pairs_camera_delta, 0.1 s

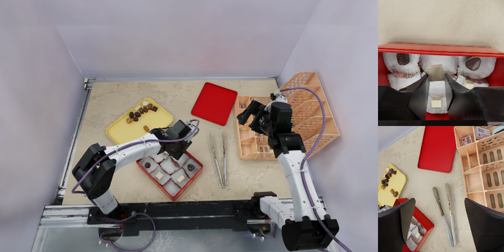R 243 -25 865, -15 -42 89, 89 35 31, 87. L -52 122 977, 25 18 95, 76 58 -30, 28. Camera 979, 2 -51 -86

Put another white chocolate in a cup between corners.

R: position x=+0 y=+0 z=+0 | L: position x=+12 y=+7 z=+22 rotation rx=+1.0 ry=+2.0 rz=-0.5 grip=-16
